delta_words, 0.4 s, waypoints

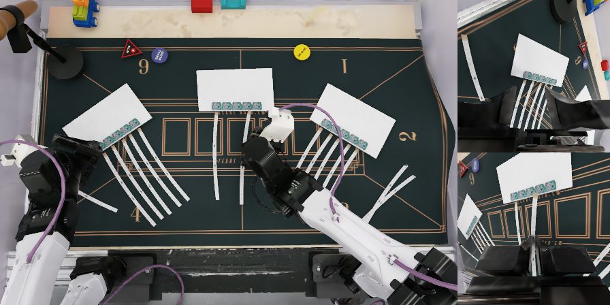R 54 742 110, -21 71 68, 92 38 -11, 8. L -352 729 86, -29 72 62, 55 -40 73, 65. Camera 813, 1 99 12, 100 -1 0

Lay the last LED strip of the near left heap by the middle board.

R right 25 down 21 tipnear 1 ccw 3 tipright 16 close 7 L left 56 down 8 near 47 tipnear 12 ccw 5 tipleft 10 close 1
